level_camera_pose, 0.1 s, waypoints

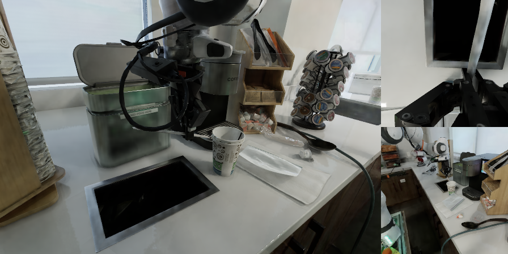R 4 195 392, 8 100 4, -56 1 83, 9. Camera 340, 2 41 91, 100 -5 0
R501549348508600504444501583009

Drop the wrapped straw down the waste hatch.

R494560347507600505443500582000
